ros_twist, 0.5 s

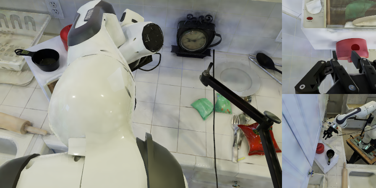R 673 -192 274, 78 19 -60, -24 97 0, 38. Camera 18 -66 840, 55 -23 -80, -38 -92 0

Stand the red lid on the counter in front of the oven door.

twist: {linear: {x: 0.051, y: 0.052, z: 0.018}, angular: {x: 0.05, y: -0.18, z: 0.05}}
gripper: {position: 0.060}
